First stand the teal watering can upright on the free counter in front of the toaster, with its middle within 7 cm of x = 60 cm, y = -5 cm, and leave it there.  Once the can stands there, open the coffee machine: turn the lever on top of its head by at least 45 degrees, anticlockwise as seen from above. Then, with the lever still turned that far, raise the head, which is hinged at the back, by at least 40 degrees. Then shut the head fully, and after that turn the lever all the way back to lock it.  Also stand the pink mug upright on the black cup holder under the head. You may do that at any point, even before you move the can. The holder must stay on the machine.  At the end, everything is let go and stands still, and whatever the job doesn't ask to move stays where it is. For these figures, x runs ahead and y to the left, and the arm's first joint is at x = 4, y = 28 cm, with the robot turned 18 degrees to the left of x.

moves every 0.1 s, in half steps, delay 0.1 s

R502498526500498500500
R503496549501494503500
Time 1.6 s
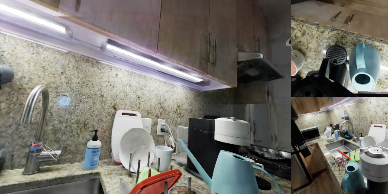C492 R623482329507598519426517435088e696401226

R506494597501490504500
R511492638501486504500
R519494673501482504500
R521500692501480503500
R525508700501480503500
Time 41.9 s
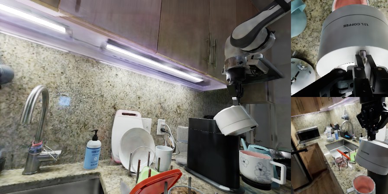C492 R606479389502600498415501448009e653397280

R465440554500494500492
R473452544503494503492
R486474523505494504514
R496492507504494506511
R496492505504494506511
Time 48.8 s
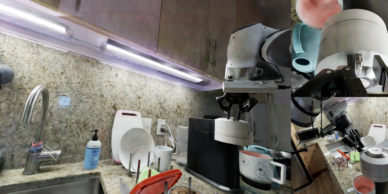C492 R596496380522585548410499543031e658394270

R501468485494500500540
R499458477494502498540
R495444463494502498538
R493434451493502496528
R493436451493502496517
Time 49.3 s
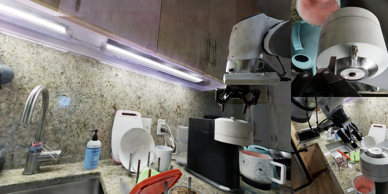C492 R594489377520585548409497541076e661393267

R495442456493502496508
R501464473493504496500
R507482485491504495500
R508496496491504495500
R508502501491504495500
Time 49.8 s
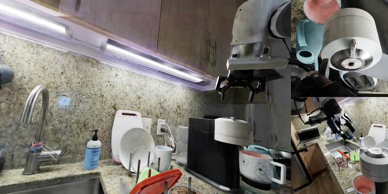C492 R592481371519585549409497541089e665392261

R506502500491504495500
R506502500491504495500
R503502503495502496500
R500502506
R498504508
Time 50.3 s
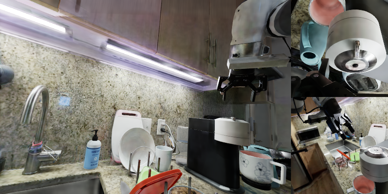C492 R593481370521586546409500542089e665392262

R498504506
R498502506
hold
hold
hold
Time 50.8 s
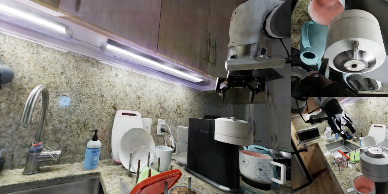C492 R593481371522586546410501543089e663392263

hold
hold
hold
hold
hold
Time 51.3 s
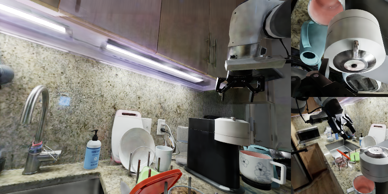C492 R593481371522586546410500543089e663392263

hold
hold
hold
hold
hold
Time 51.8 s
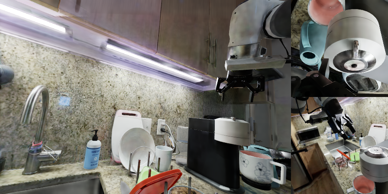C492 R593481371522586546410500543089e663392263

hold
hold
